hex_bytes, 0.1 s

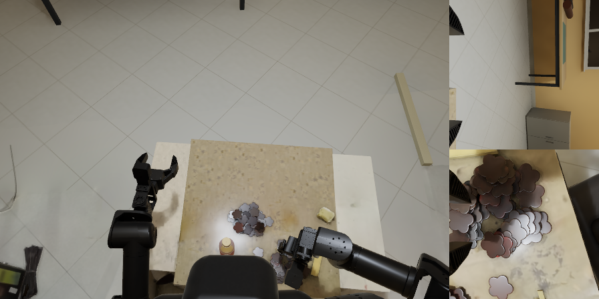R 212 1194 229, -5 99 9, -92 -8 38, 47. L -250 1002 543, 12 25 96, 99 -1 -12, 94. Camera 1244, -2 87 49, 100 2 0

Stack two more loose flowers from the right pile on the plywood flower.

7E47B08077F67F67837DD800800800800800800000
